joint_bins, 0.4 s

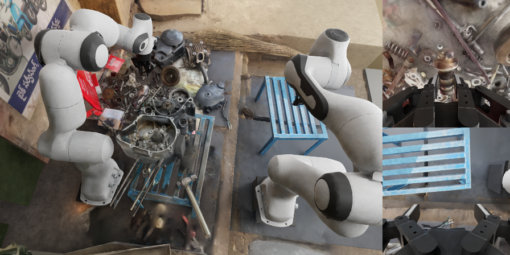R joints 1 -40 0 -153 1 112 45, 333 -391 318, 0 1 -100, -100 -1 0, 85. L joints 1 28 -12 -116 11 131 -47, 539 303 73, -18 9 -98, -29 -96 -3, 23. Camera -282 -17 1219, 42 3 -91, 11 -99 2

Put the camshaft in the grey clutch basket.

128 128 128 128 128 128 128 255 131 139 149 155 146 123 151 0
